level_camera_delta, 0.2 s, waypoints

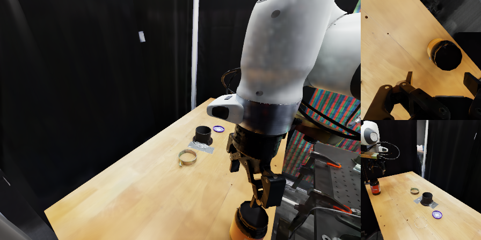R 139 297 210, 3 100 -3, 15 -3 -99, 84. Camera 478, -1 50 87, 100 1 0

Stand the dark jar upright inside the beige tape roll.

R522515475503500504499
